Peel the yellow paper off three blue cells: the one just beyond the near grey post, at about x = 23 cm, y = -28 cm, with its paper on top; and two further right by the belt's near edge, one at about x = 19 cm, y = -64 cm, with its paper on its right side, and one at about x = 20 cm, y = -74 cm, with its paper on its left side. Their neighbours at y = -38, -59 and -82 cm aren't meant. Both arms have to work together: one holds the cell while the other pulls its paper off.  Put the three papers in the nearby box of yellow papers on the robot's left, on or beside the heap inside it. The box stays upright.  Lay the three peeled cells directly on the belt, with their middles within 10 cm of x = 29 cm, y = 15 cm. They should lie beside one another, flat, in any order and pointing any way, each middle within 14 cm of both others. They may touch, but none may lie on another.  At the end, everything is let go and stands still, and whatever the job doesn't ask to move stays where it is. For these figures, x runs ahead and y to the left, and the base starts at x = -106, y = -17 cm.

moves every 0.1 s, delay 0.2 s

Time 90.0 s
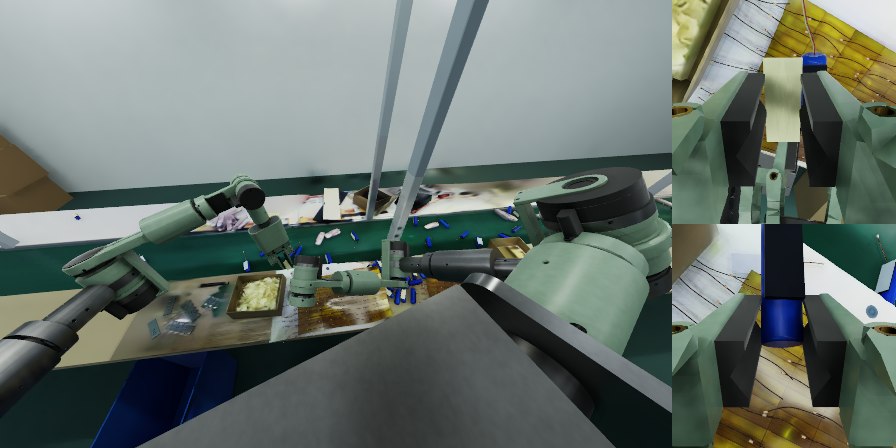C545 R466671343485581557580477555018e545631322 L448652346518598498584486553016e376581295 E476545

R496526549497518511490 L460529482521521489500
R498524556496522514490 L468534483516516492500
R498520559495525516490 L474534488512510494500
R499518561495526516490 L482533492508507496500
R498518560496526516490 L485534493504504497500
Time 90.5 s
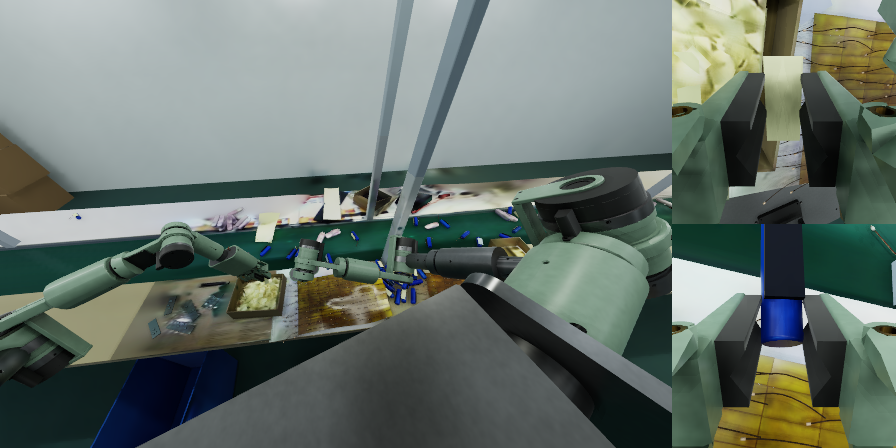C545 R463684372486581557598503520018e549631326 L428667338537591520591460514016e343598271 E476545

R497519552497521512490 L491530496502502498500e498519479
R495520544497515509490 L493527498e503517485
R492523535498508505490 L497519498
R490525529499503502490 L499511499
R492522520 L500505500
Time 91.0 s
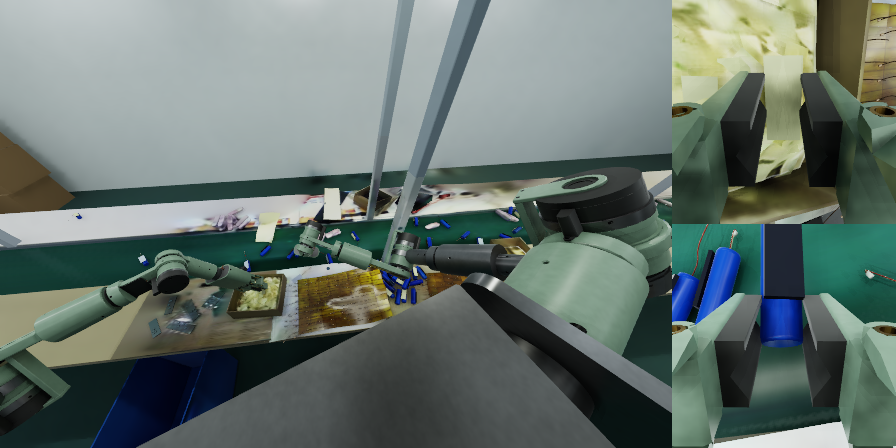C545 R463695394489582557598519491018e547629329 L424680337539589522590458510016e339605262 E476545

R493518513
R496513507
R498509502
R499505500500500500514 L500499500500501500518
R500501500500500500513 L500500500500501500518
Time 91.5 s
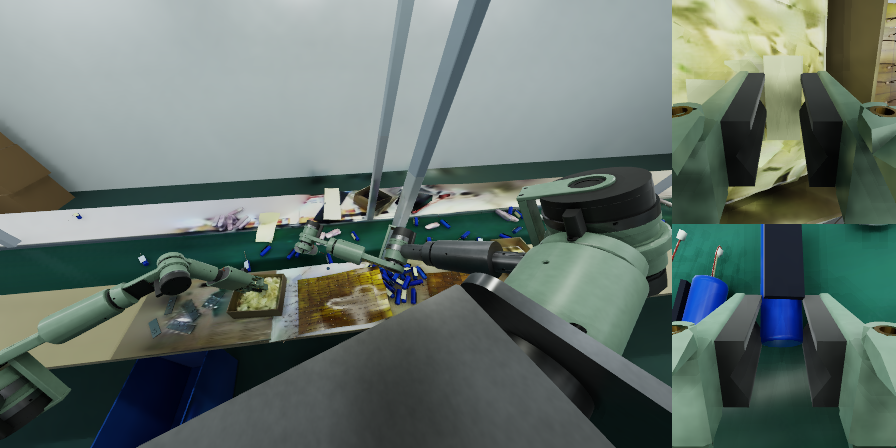C545 R460704401489582556597520490018e544626331 L424681338540589522590457510016e340606261 E476545

R500500500500500501512 L500500500500500500514
R500500499500500501505
hold
hold
hold
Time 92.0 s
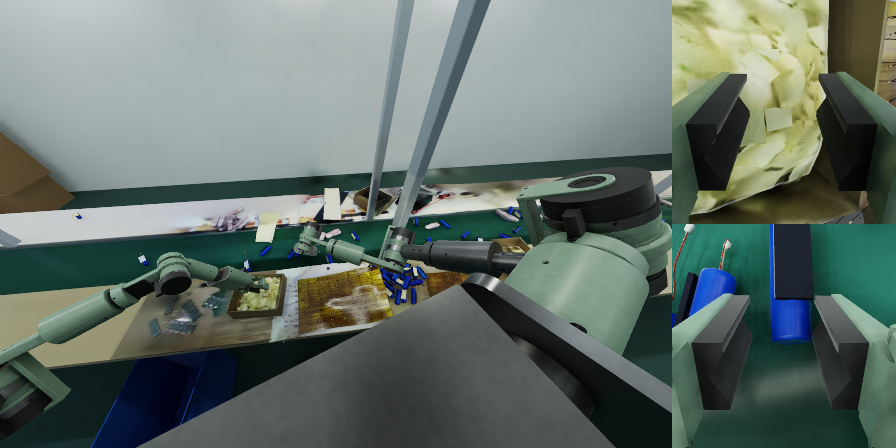C545 R459703401488582556597521490029e544626331 L424681337540589522590457510032e339605261 E476545

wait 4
R500495498 L500495500
R500490496 L500490500
R500479489500500500506 L500479500501500499500
R500470484500500499506 L499471500501499498500
R498465482500500499518 L499467501503499493507
R495463480500500500516 L499466501505498488507
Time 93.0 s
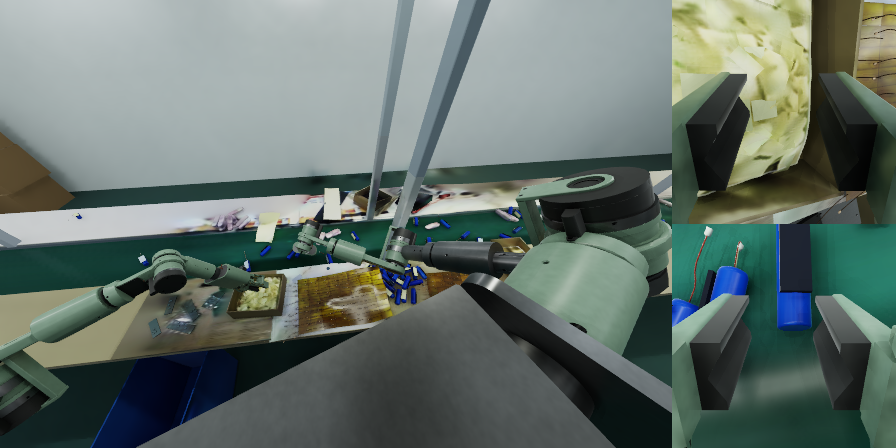C545 R460695397489582556597521490033e544627331 L424673337541588522589456510032e337604260 E476545

R495468483500500500520 L497474500504497487510
R496475486500500500512 L498481500504498487506
R497483491501500500511 L498488500503498491506e494508479
R498489494500500500506e500497506 L499493499502498495500e498507486
R499495498e501497507 L500497499
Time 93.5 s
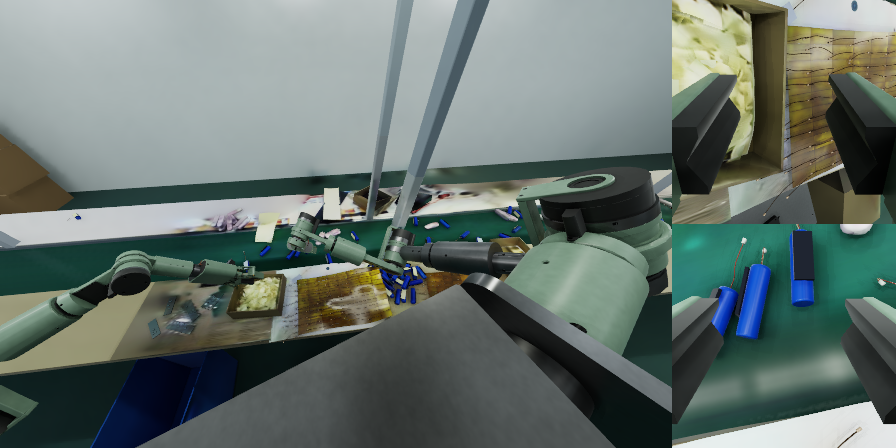C545 R458681389489582557597520490056e543626330 L424660338557576530578438509041e330604251 E476545

hold
hold
hold
hold
hold
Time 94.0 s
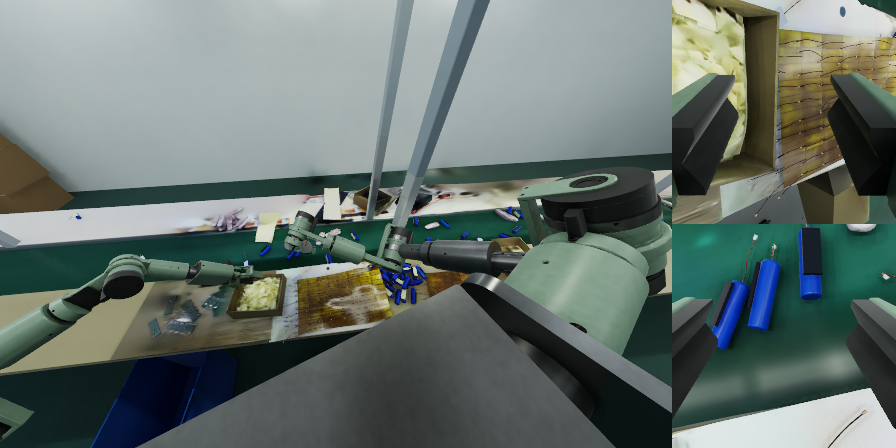C545 R457680388489582556597520490059e542625331 L424660337559575531577436508042e330605249 E476545

hold
hold
hold
hold
hold
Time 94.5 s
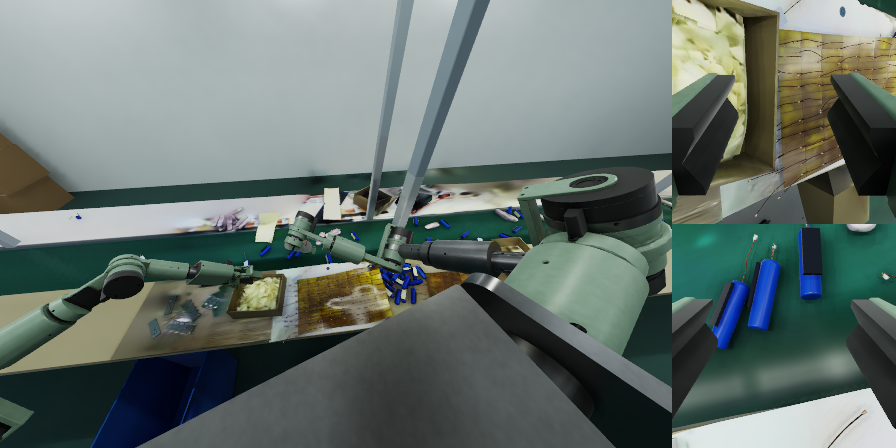C545 R457680388489582556597520490059e542625331 L424660337559575531577436508042e330605249 E476545

hold
hold
hold
hold
hold
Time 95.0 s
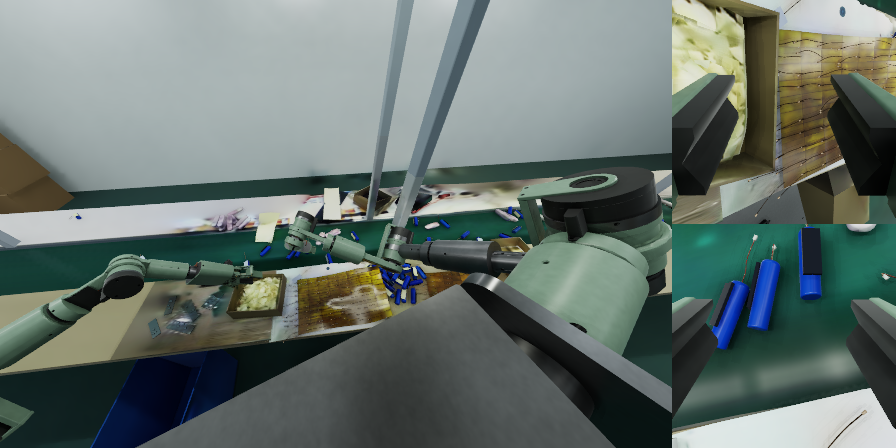C545 R457680388489582556597520490059e542625331 L424660337559575531577436508042e330605249 E476545

done
